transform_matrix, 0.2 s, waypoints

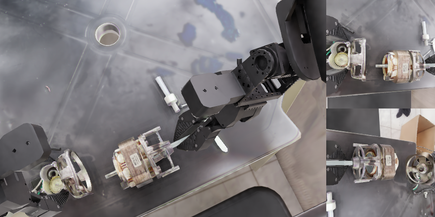R 273 -70 44, -8 54 -83, 100 0 -9, 8. L 298 160 74, 1 -32 -95, -100 -2 0, 53. Camera 155 26 821, 23 -11 -97, -42 -91 0
right matrix: 0.048 0.996 -0.080 0.273 0.839 0.003 0.545 -0.070 0.542 -0.093 -0.835 0.044; gripper: 0.008
left matrix: 0.015 -1.000 0.008 0.298 -0.946 -0.017 -0.324 0.160 0.324 -0.003 -0.946 0.074; gripper: 0.053

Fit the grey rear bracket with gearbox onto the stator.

right matrix: 0.047 0.996 -0.080 0.274 0.839 0.004 0.544 -0.071 0.542 -0.093 -0.835 0.044; gripper: 0.000
left matrix: 0.014 -1.000 0.002 0.280 -0.946 -0.014 -0.324 0.155 0.324 0.002 -0.946 0.066; gripper: 0.012
